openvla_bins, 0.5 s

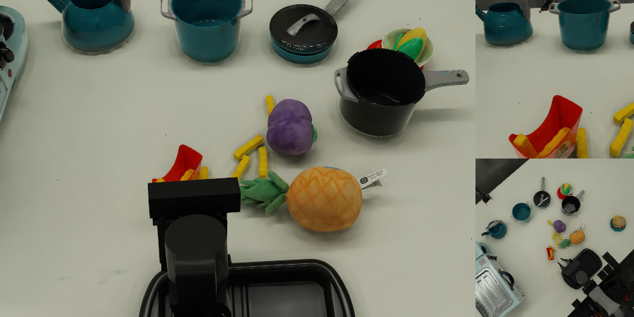R -62 76 798, -14 -60 79, 99 -6 13, 26. Camera 755, 0 -58 -81

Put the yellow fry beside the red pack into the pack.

133 115 160 127 127 128 90
